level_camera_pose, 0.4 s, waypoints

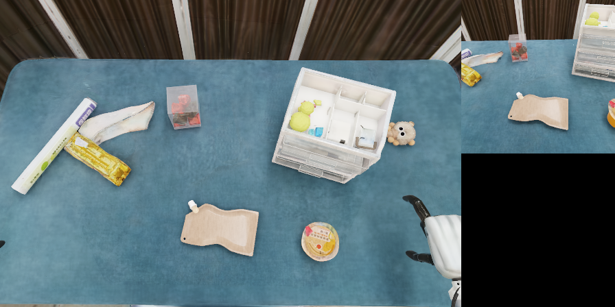R 374 671 99, -43 84 34, -9 -42 90, 103, tips -32 71 138, -37 161 137, -37 82 86, -50 86 73, -62 84 60. L -445 625 110, 38 78 51, 4 -56 83, 103, tips 8 71 139, 21 161 140, 25 85 86, 40 87 72, 54 84 62. Camera 857, 1 93 36, 100 -1 0
R594668275457584534491458590103t500500500i500500500m500500500r500500500l500500500 L389656277538578551504444583103t500500500i500500500m500500500r500500500l500500500

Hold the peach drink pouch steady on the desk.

R584670277451582530492461592043t506521486i497474502 L399658279546576545500449586057t498516489i501478503
